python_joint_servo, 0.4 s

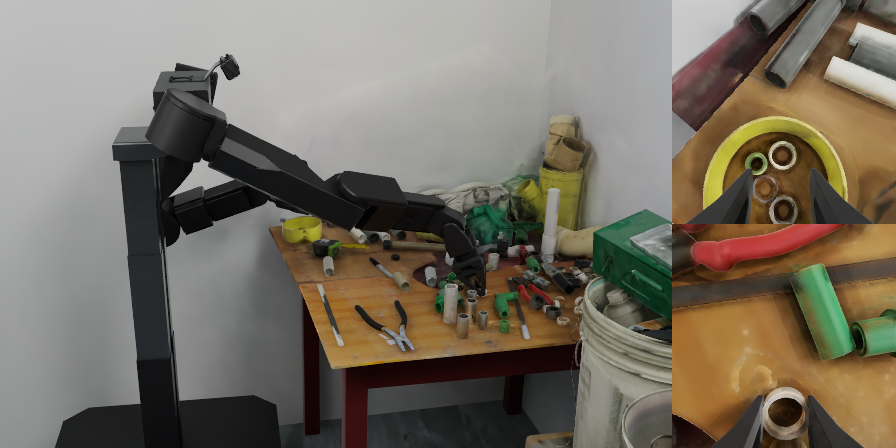R joints -61 -1 68 -26 -74 -45 40, 661 -131 17, 41 -16 -90, -36 -93 0, 26. L joints -15 -4 0 124 -11 40 -68, 286 325 77, 55 45 -70, 63 -77 1, 34. Camera 84 -1758 797, 13 93 -34, 99 -14 0
right.servo_j([-1.068, -0.017, 1.183, -0.456, -1.296, -0.778, 0.706])
right.gripper.move(0.026)
left.servo_j([-0.265, -0.078, -0.001, 2.159, -0.191, 0.693, -1.195])
left.gripper.move(0.034)

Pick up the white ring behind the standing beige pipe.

right.servo_j([-1.066, -0.012, 1.184, -0.459, -1.294, -0.779, 0.703])
right.gripper.move(0.041)
